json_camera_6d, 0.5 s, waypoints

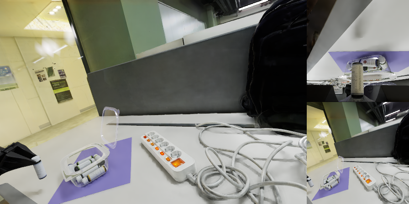R -399 192 495, 81 55 23, -13 -21 97, 18. Camera 329, -22 -95 -23
{"arm": {"position": [-0.399, 0.192, 0.495], "rotation": [-0.577, 0.811, 0.101, -0.130, -0.214, 0.968], "gripper": 0.018}}

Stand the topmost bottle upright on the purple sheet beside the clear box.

{"arm": {"position": [-0.394, 0.227, 0.504], "rotation": [-0.538, 0.840, 0.075, -0.161, -0.189, 0.969], "gripper": 0.000}}
